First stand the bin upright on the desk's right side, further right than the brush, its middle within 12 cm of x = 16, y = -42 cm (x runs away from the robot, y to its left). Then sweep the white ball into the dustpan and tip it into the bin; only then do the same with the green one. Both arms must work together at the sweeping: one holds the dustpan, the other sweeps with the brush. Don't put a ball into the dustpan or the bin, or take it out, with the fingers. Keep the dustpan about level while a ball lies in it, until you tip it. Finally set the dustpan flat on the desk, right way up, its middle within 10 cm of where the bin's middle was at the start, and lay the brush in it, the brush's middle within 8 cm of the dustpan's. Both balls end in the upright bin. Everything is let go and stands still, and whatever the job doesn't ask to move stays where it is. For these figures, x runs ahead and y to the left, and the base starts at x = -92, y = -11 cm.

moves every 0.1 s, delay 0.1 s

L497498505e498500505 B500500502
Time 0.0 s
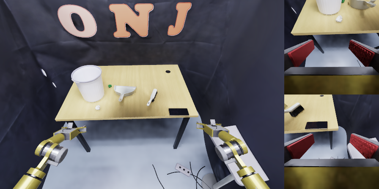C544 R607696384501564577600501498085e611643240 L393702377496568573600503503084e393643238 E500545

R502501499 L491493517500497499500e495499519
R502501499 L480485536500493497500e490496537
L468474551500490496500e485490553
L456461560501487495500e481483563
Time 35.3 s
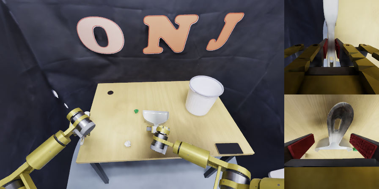C544 R533714382503585553400500507085e584625285 L412695359474594524596523515018e396632276 E500545

hold
hold
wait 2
R500500500499500500460
R500499500499500500460
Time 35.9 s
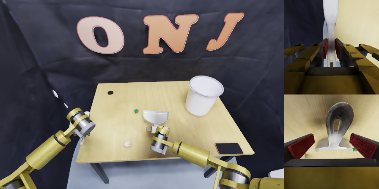C544 R532714383503585553400500506082e584625285 L412695359474594524596523515018e396632276 E500545

R500499500500500500460
R500500500500500500460
R500500500500500500461
R501500500500500500475
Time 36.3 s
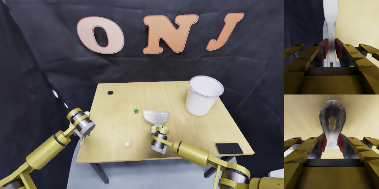C544 R532713383503585553400500506025e584625285 L412695359474594524596523515018e396632276 E500545

R500500500500500500476
R500500500500500500476
hold
R500494500
R500488500
R499486500
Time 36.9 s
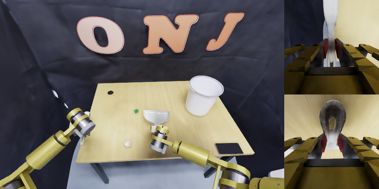C544 R531712383503585553400499506025e584625285 L412695359474594524596523515018e396632276 E500545

R499486500
R499486499499500500490e505497507
R500486500e505496508
R501485502
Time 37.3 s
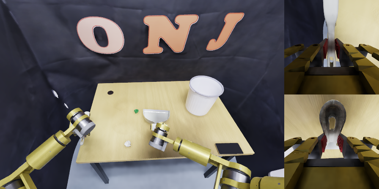C544 R531706382503585552400499507025e585625286 L412695359474594524596523515018e396632276 E500545

R500486500
R499492500
R499498500
hold
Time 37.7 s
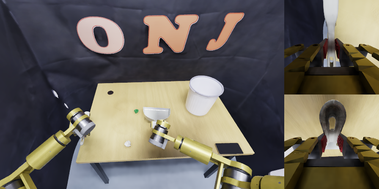C544 R531702383503585552400499507025e586624287 L412695359474594524596523515018e396632276 E500545

hold
R500500500499499500490e500499501
R499500498498497500490e502501499
R499501496497494501490e506504496
R498501494497490502490e510506494
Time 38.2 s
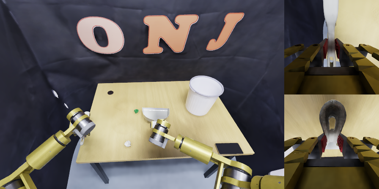C544 R530701382501586551400500502025e587625286 L412695359474594524596523515018e396632276 E500545

R499499493497488502490e513508492
R500497493497487503490e513508492
R500494495498486504490e514508490
R501491496499485504490e515508490
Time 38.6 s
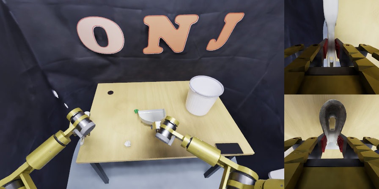C544 R530700379489588546401496483025e592628283 L412695359474594524596523515018e396632276 E500545

R502487498501484504490e515508490
R504484500503485504490e515508489
R505483501504487503490e514507489
R506483502505488502490e512506491
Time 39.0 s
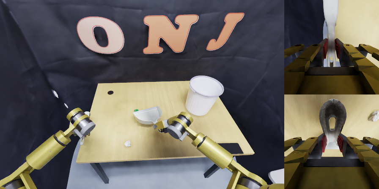C544 R530695379474586544408492461025e598631279 L412695359474594524596523515018e396632276 E500545

R506484502505490502490e511505491
R505488502504493502490e509504493
R503493501502496501490e505502496
R501497500e502501498
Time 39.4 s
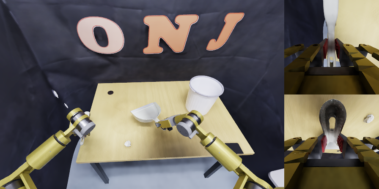C544 R532689379465582545415493449025e602633276 L412695359474594524596523515018e396632276 E500545

hold
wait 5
R501502498500499500490e502501497
R502506491500496500490e503503493
R503511483499493499490e505506488
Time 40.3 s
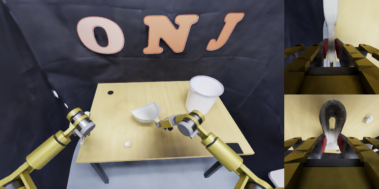C544 R532689379464582545416493446025e602633275 L412695359474594524596523515018e396632276 E500545

R504516475499490499490e506507484
R505519469499487500490e508509478
R507520464499485500490e509509475
R508519461500485500490e510509473
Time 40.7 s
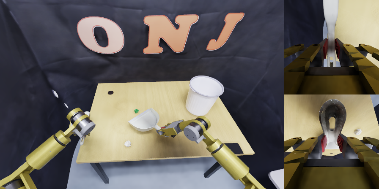C544 R534696367458583537427493432025e605636268 L412695359474594524596523515018e396632276 E500545

R507517460501484500490e511508471
R507515459502484501490e511507470
R508513461503485501490e510506470
R508510464503486501490e509504472
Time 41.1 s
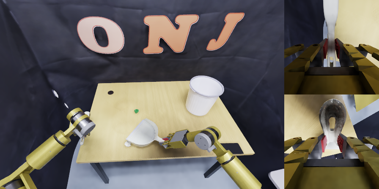C544 R537702351449581528446495416025e610639256 L412695359474594524596523515018e396632276 E500545

R507507469503487502490e508503476
R506504475503490502490e507502480
R505503481503493501490e506501484
R502502489502495500490e503500491
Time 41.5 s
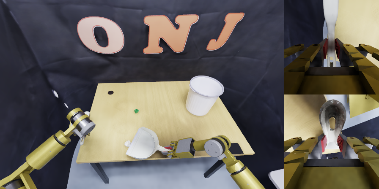C544 R540704339443579523462499408025e613641247 L412695359474594524596523515018e396632276 E500545

R501501496e501500497
hold
hold
hold
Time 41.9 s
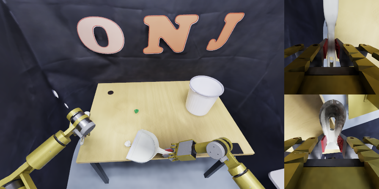C544 R540705337442579522464500407025e613641245 L412695359474594524596523515018e396632275 E500545

hold
L512503495499505498490e500502496
L543510482498517494490e502507485
L576514465497529489490e504513474
L592513450496535486490e505514468
L586506448497532487490e505512469
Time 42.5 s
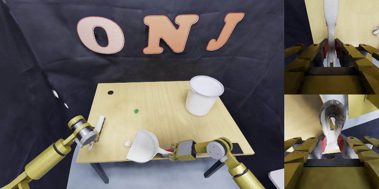C544 R540705337442579522464500407025e613641245 L429698353488596527599514491018e397635270 E500545

L557501462499520491490e504508478
L523500483500507496490e501503490
L504500496
hold
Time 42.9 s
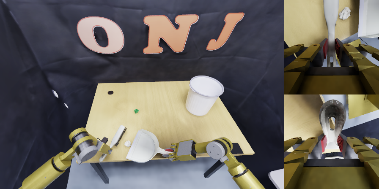C544 R540705337442579522464500407025e613641245 L454700337510596524592501460018e399638261 E500545

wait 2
R501503500499500499490 L500505500498500500490
R502507501499500497490 L501510500497500501490
R501507503499499496490 L501512500497500501490
R501507502498499496490 L502511499497500501490
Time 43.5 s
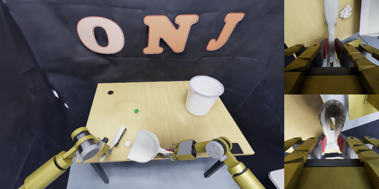C544 R542707337445580521464500407025e613641246 L455703338509597522592500460018e400638263 E500545

R501507503498500496490 L502511499496500502490
R501508502498500496490 L502511500496500502490
R501508502499499496490 L502511501497500501490
R501508502499499496490 L501512499497500501490
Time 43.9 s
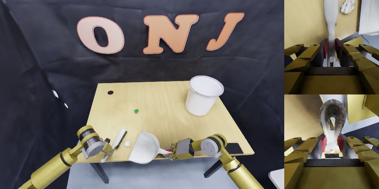C544 R542710338450584519465500406025e611640250 L455707337507598517592500460018e402637265 E500545

R501505502499499497490 L501508499
R500503502499500498490 L501505500498500501490
L506503498
L511500497
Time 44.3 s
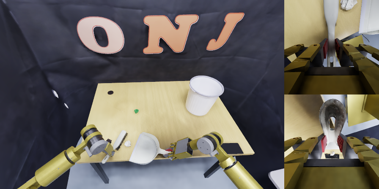C544 R542712339453586517466500406025e610640253 L456711337506599514592500460018e404636267 E500545

L513499495
L513500495e502499503
L513500495e502498504
Re505499502 L512500496
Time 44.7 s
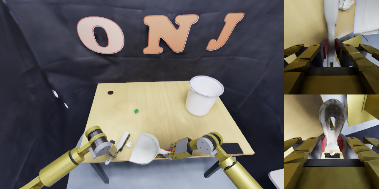C544 R542712339453586517466500406025e610640253 L461711335506599513592500460018e407636268 E500545

Re506499502 L513500496
L513500495
L513500495
L513500495
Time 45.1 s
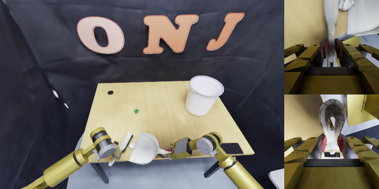C544 R542712339453587517466500406025e611640253 L467711333506599513592500460018e410636268 E500545

L514499495
L513500495
L513500495
L513500495
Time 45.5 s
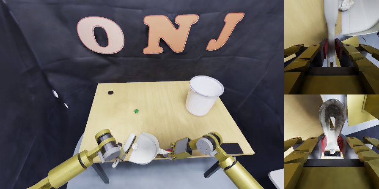C544 R542712339453587517466500406025e611640253 L472711331506599513592500460018e413636268 E500545

L514500495
L513500495
L513500495
L513500495
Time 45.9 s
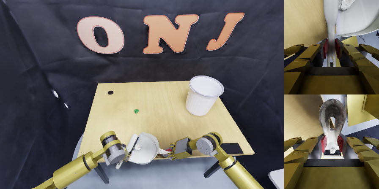C544 R542712339453587517466500406025e611640253 L478711330506599514592500461018e417635268 E500545

L513500495
L513500495
L513500495
L513499495
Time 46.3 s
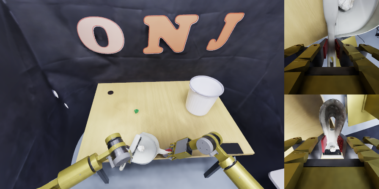C544 R542712339453587517466500406025e611640253 L482711328506599514592500461018e420635267 E500545

L514500495
L514500495
L504496498
L494492502
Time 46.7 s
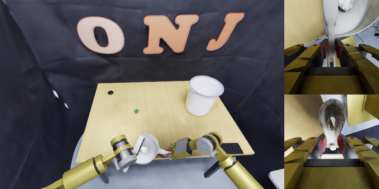C544 R542712339453587517466500406025e611640253 L488710326506599514592500461018e424634267 E500545

R505499498501500502490 L490490504
R509498496502500504490 L490490504
R512499495501500504490 L491491504
R512499496501500504490 L491491503
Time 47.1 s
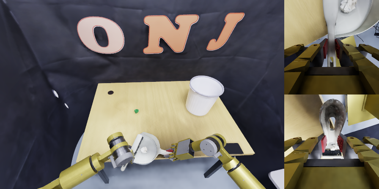C544 R544712338450584518466500406025e614640250 L484707327506599513592500460018e422634268 E500545

R513498496502500504490 L490491503e490500506
R512499495502500504490 L491491504e490499506
R507500497 L494494503
R507500498500500502490 L495495502
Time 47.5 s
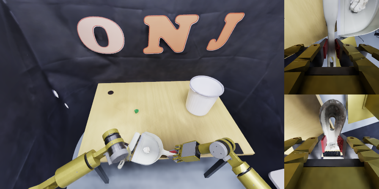C544 R548711336445581520466500406025e620640246 L481703328506599513592500460018e419634270 E500545

R508498497501500504490 L494494502
R508499498501500503490 L494494503
R504497498 L493493503
R501492499 L491491503
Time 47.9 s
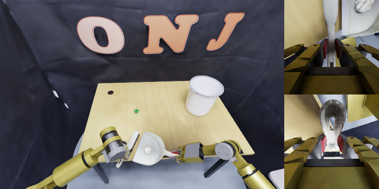C544 R551710335441578520466499406025e623639244 L478701329506599513592500460018e418634270 E500545

R500490500 L491491503
R500491500 L491491504
R500491500 L490490504
R501491500 L490490504
